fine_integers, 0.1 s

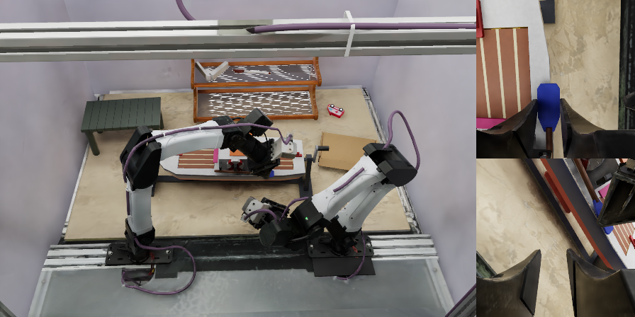R 82 -72 127, 82 50 -26, 53 -54 66, 32. L 192 -90 159, 6 -62 -78, -99 6 -12, 25. Camera -638 29 1172, 66 -2 -75, -4 -100 0
8225,-7206,12745,19148,14475,18346,3239,19168,-9049,15868,17761,-19636,7433,2521

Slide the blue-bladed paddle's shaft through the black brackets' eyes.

8220,-7181,12759,19172,14479,18335,3158,18905,-8494,17952,17160,-19535,7955,0
